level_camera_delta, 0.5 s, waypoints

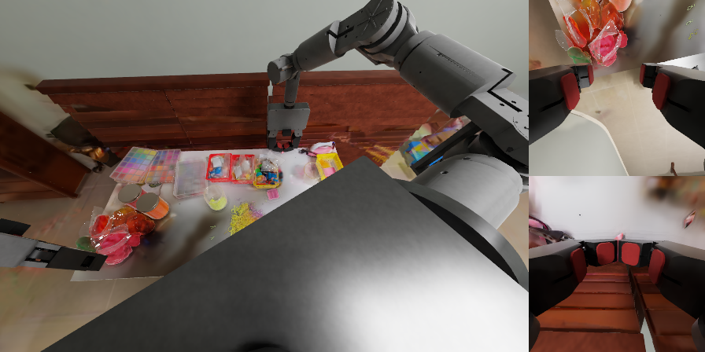R 101 733 616, -1 100 -1, -100 -1 -4, 1. L -510 510 55, -1 100 -1, 97 1 -23, 106. Base. Head -32 58. Camera 726, 0 85 53, 100 0 0

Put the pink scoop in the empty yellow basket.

R500500502500500500499 L500500500500500499500 B500500500 E501499
